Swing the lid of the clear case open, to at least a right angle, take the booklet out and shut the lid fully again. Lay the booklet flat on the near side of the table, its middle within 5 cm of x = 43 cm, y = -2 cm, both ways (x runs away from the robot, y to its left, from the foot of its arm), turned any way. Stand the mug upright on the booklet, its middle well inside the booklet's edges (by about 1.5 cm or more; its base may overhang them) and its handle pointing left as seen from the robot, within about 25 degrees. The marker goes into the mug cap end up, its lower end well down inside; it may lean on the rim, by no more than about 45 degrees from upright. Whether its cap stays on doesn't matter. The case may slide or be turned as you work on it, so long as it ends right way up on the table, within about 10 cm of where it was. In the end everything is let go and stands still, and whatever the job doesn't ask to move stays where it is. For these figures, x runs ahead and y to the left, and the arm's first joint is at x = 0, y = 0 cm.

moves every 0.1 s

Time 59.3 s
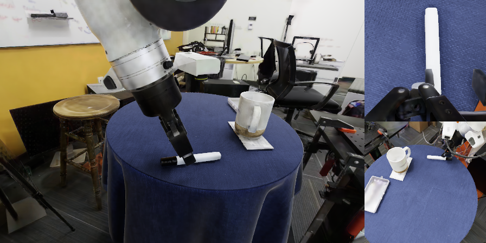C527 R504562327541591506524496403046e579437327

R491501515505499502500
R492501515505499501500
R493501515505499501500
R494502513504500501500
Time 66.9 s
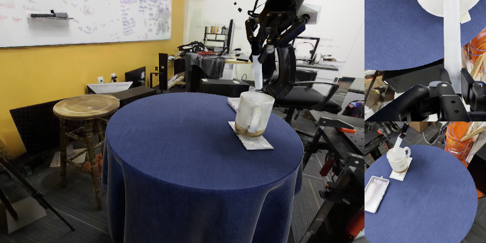C527 R541516359462585462569499428017e650394337

R501492494497498504490
R499493494497499504490
R499494494497499503490
R499494495497499503490
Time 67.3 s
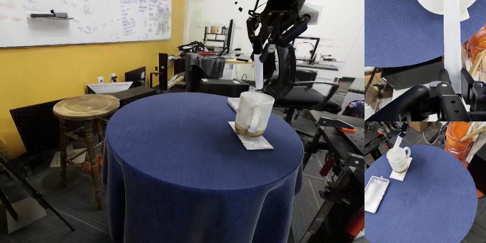C527 R541516358461584461570499429017e651394336

R499495496498499502490
R499496498
R499497498
R499499498
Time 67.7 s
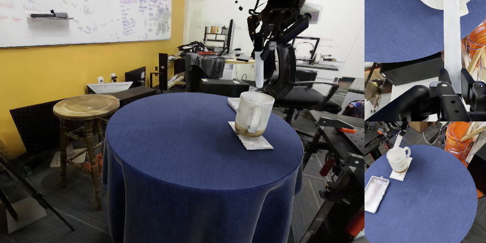C527 R541514358460582460570499429017e652394336

hold
hold
hold
hold
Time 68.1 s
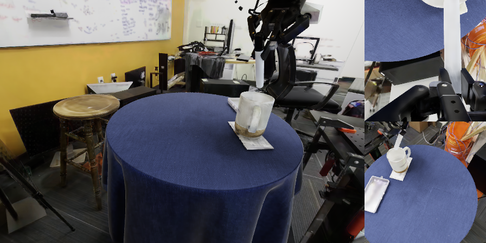C527 R541514357460582459571499429017e652394336

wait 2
R501508503
R503515504
R506529507
R507541510
R507548512
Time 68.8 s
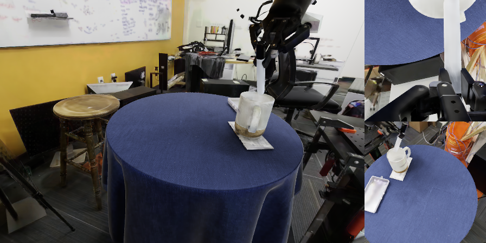C527 R544520358459581458570499429017e649394338

R505548513
R502538511
R501532510
R498526510
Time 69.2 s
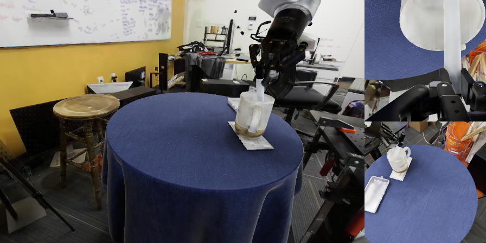C527 R546530359460581458570498429017e641395340

R496519509
R496517510
R496516509
R496516509
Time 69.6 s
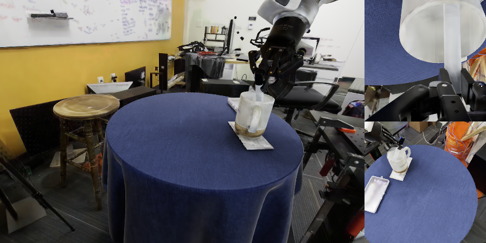C527 R547534360460581458570499429017e638395341

R496515509
R496515509
R496515509
R496516509
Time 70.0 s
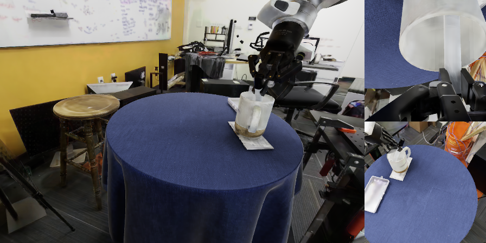C527 R548536361460581458570499429017e636396342

R496514508
R495511508
R495509508
R494507507
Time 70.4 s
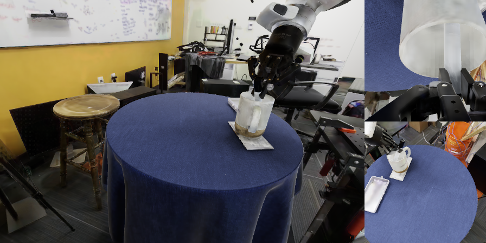C527 R548538361460581458571499429017e634396342

R495506507
R495506507
R496505505
R497505503
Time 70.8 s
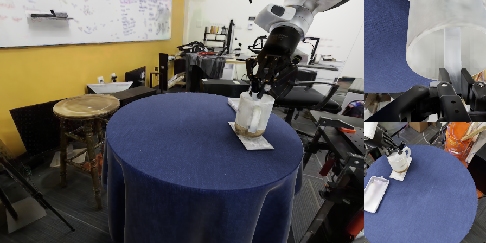C527 R547539363460582459570499429017e632396343

R498503501
hold
hold
R500498499
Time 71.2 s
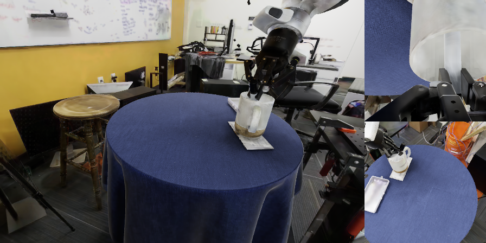C527 R546540363460582460571499429017e631397343

R500498499
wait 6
R501498500500501501516
R501498500500501501516
R501498499500500501516
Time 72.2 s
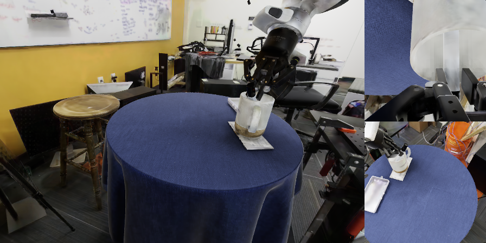C527 R546540363460582460570499429028e631397343

R501499499500500500508
R502499499
R502500499
R502500499
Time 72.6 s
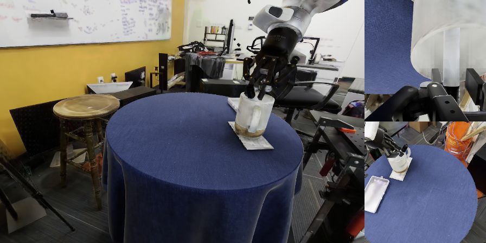C527 R546540363460582460570500429032e631397343

R502500499
R502500499
hold
hold
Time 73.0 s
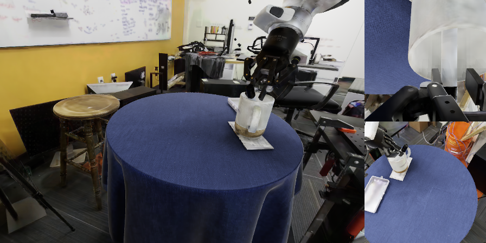C527 R546540363460582460570500429032e632397343

R503494503
R505487505
R510477509
R514469513
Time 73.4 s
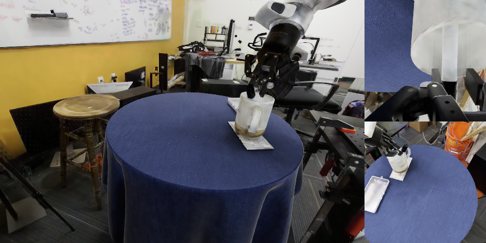C527 R547537364460583461570501429032e635396342

R517461513499500500508
R517456511498500500508
R518450508497500500526
R518446507497500499520
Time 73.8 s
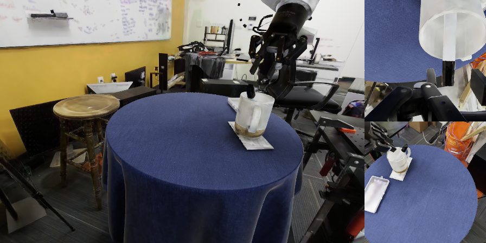C527 R549526368459583462571502429042e646394340

R517448505497501499531
R516453504497501498522
R514464502497501498520
R513474501498500497511
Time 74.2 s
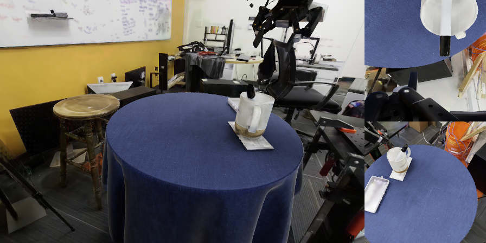C527 R552512371457582461570503429075e659394335

R511487500498500497505
R509495500498500496500
R508500500498500496500
R507502500498500496500
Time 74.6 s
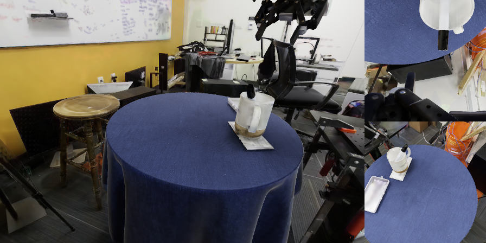C527 R553508370457581461570503429080e663395334

R507502500498500496500
R507502501498500496500
R505501501498500497500
R503500502
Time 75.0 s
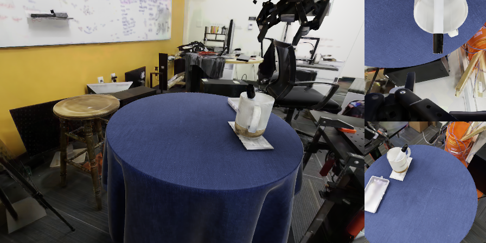C527 R555508370459582460570500429080e663395334

R500499502
R499499502
R498499502
R498499501
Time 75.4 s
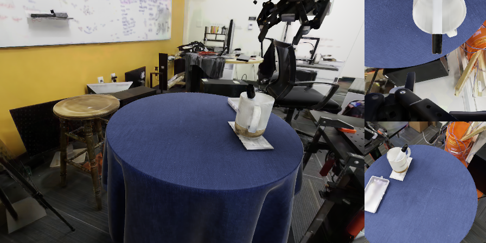C527 R555508371460582460570499429080e663395334

R498500501
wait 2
R499502500
R499502500
R499502500
hold
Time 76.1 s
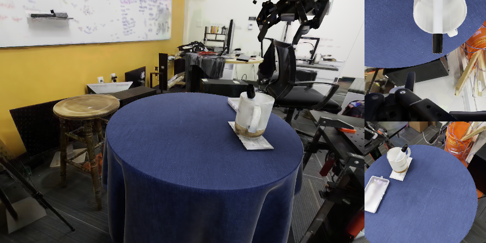C527 R555508371460582460570499429080e663395334

hold
hold
hold
hold
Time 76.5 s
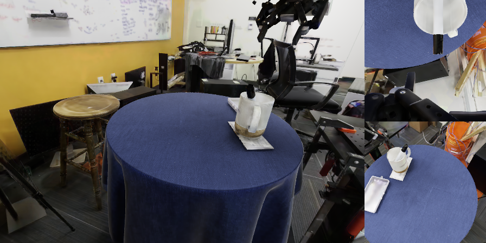C527 R555508371460582460570499429080e662394334

hold
hold
hold
hold
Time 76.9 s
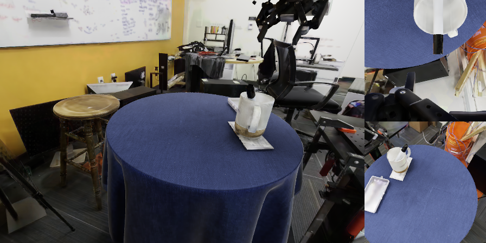C527 R555508371460582460570499429080e662394334

hold
hold
hold
hold
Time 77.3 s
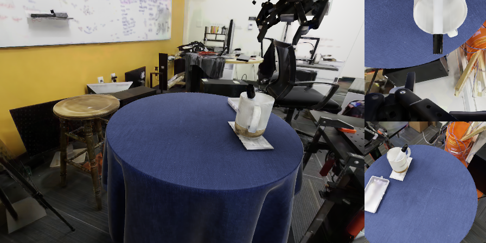C527 R554508371460582459570499429080e662394334

hold
hold
hold
hold
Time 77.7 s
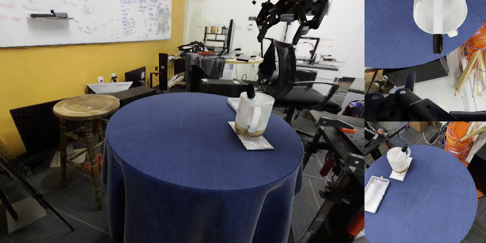C527 R554508371460582459570499429080e662394334

done
